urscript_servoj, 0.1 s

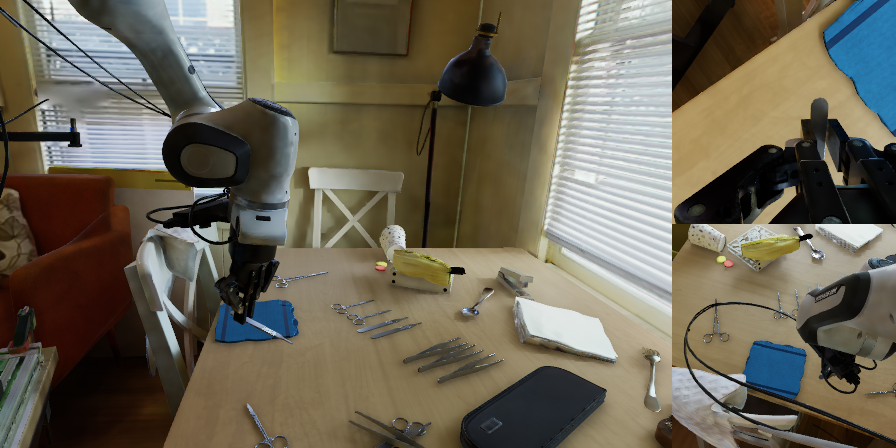R joints 12 4 -7 -150 20 147 42, 403 56 94, -10 18 -98, 81 58 2, 12. Camera 252 -579 432, 43 86 -27, 90 -44 3
servoj([0.2050, 0.0715, -0.1282, -2.6215, 0.3512, 2.5702, 0.7335])
rq_move(219)

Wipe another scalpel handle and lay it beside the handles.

servoj([0.2366, 0.1373, -0.0947, -2.5451, 0.4536, 2.5501, 0.9014])
rq_move(255)
